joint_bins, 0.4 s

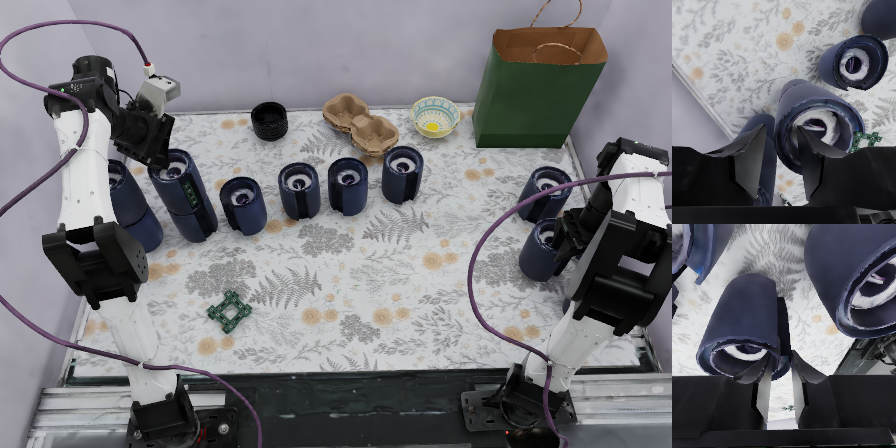R joints -29 102 83 -76 4 62, 260 -429 112, -11 -3 -99, -99 2 11, 18. L joints 9 125 138 -79 21 39, 469 340 222, 44 -29 -85, -56 -83 -1, 35. Camera -178 11 952, 54 -1 -84, -6 -100 -3

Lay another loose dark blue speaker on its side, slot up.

128 128 132 124 129 128 0 128 128 128 128 128 128 97
